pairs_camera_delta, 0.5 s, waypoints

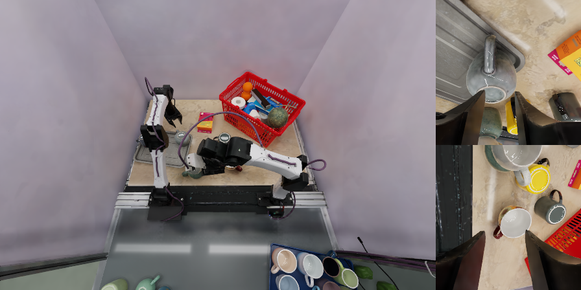R -20 83 723, -43 24 87, -14 -97 20, 52. L -259 -135 1023, 2 42 91, 81 -54 24, 37. Camera 969, 0 -48 -88

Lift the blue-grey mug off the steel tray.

R: position x=+0 y=+0 z=+0 rotation rx=+0.1 ry=+0.1 rz=+0.1 | L: position x=-17 y=+11 z=+15 rotation rx=-2.7 ry=+0.7 rz=+3.5 grip=+1
